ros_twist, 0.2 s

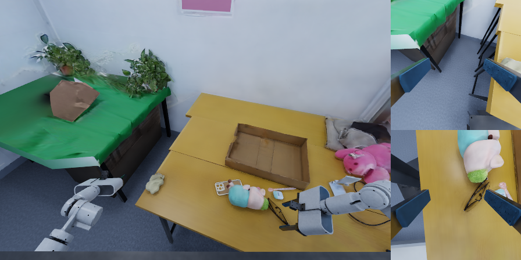R 325 -367 144, 18 37 -91, 90 -44 0, 94. L 525 420 119, 75 2 -66, 3 -100 0, 94. Base. Camera 60 0 886, 73 1 -69, 0 -100 0

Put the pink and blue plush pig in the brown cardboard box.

right_twist: {linear: {x: 0.000, y: 0.000, z: 0.000}, angular: {x: 0.00, y: 0.00, z: 0.00}}
right_gripper: {position: 0.094}
left_twist: {linear: {x: 0.000, y: 0.000, z: 0.000}, angular: {x: 0.00, y: 0.00, z: 0.00}}
left_gripper: {position: 0.094}
cmd_vel: {linear: {x: 0.046, y: 0.013}, angular: {z: 0.05}}
